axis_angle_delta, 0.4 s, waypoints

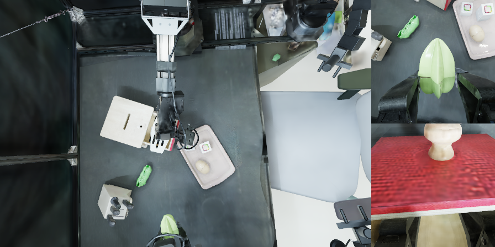R 103 -71 37, 22 -3 -97, 32 95 5, 36. L 57 223 204, 14 -56 -82, -97 -24 0, 43. Camera -1 -1 810, -1 -12 -99, -100 7 0

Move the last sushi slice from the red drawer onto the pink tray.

right position: -1.6 0.4 1.7; rotation: -0.93 0.13 -0.35 0.6; gripper: 2.6
left position: 0.0 0.0 0.0; rotation: -0.51 0.85 0.13 0.1; gripper: 3.2
